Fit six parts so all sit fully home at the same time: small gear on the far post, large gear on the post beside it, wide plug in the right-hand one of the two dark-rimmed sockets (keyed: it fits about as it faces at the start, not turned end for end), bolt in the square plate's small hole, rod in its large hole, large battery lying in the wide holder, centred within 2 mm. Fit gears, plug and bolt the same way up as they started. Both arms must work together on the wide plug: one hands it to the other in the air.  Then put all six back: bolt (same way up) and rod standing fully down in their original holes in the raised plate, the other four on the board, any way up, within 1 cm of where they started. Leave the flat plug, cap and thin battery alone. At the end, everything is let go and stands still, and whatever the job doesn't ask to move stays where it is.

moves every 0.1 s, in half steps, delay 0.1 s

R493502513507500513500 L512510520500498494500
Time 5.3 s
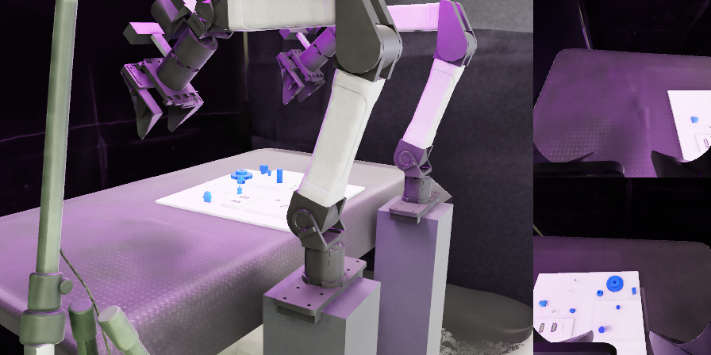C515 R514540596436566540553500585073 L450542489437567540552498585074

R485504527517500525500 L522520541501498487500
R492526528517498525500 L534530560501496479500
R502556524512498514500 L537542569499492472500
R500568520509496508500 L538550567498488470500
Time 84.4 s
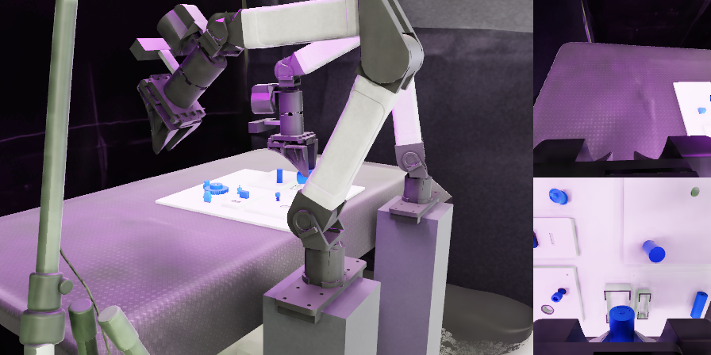C515 R524583563505600498551499586029 L453548482436565540552499585028

R480498500
R483494500
R483492500
R483490500
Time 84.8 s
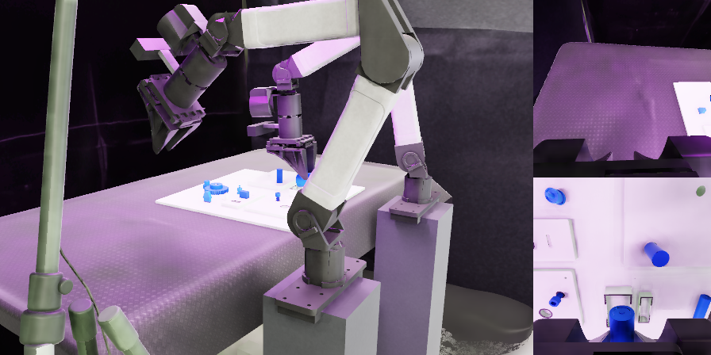C515 R524584563505600498551499586029 L453548482436565540552499585028

R486492500
R490494499
R496496499
hold
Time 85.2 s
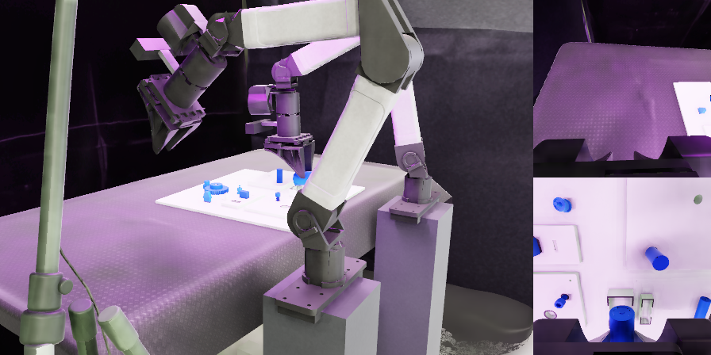C515 R522583563504600498552500586029 L453548482436565540552499585028

hold
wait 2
R497508500
R497518500
R499522499499500496490
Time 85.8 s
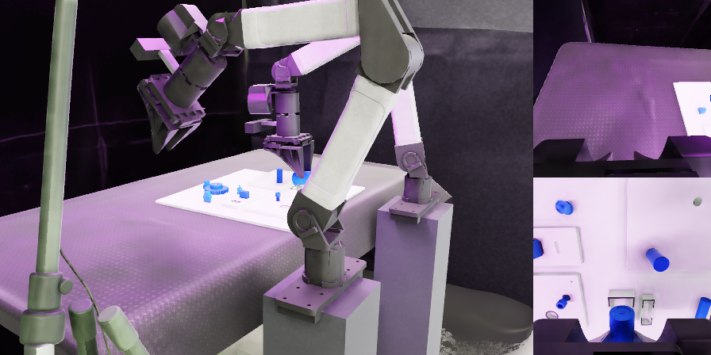C515 R521583563502600498552500586029 L453548482436565540552499585028

R507524498497500492490
R508520500497500492490
R504514501
R501510504
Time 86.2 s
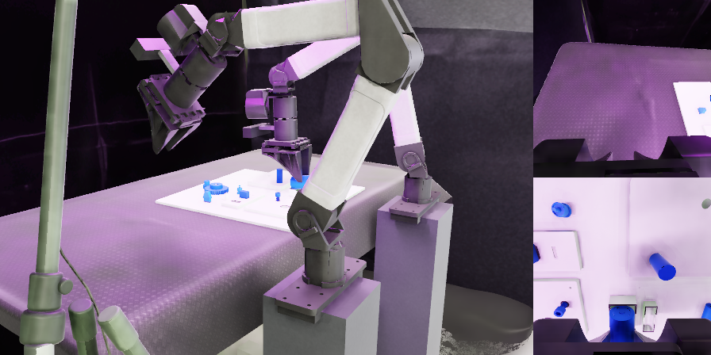C515 R521586563504600498552500586029 L453548482436565540552499585028

R497510506501500501490
R495506509504500507490
R497504509507500510490
R502508507513500518490
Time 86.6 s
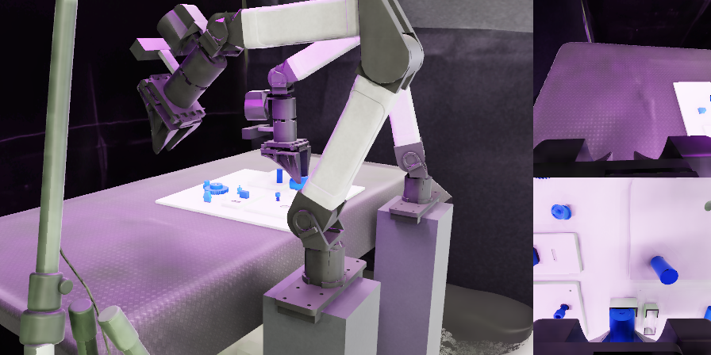C515 R520586563504600498552500585028 L453548482436565540552499585028

R503508506518500528490
R506508503519500527490
R507508501516500521490
R506508503513502515490
